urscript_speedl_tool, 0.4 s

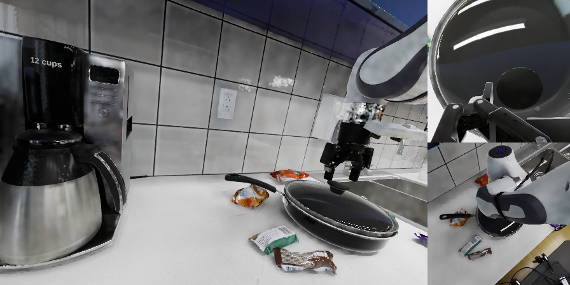R 388 156 460, 1 100 -1, -98 1 -22, 87. Camera 297, 3 20 98, 99 -14 0

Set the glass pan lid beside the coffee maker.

speedl(in_tool([0.001, 0.000, 0.000, 0.00, 0.00, 0.00]), a=5)
rq_move(0)
